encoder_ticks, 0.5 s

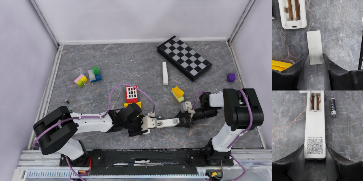R joints -1 99 33 -40 -68 -107, 180 -162 18, -10 93 -36, 99 10 0, 36. L joints -58 87 34 -3 18 24, 132 17 18, 2 -63 -78, -100 -5 1, 23. Camera -164 13 955, 49 3 -87, 0 -100 -3
2040,3177,2423,1588,1278,827,36,1388,3033,2440,2017,2254,2317,23

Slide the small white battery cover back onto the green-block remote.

2042,3176,2427,1587,1294,833,9,1383,2992,2549,1860,2237,2312,18
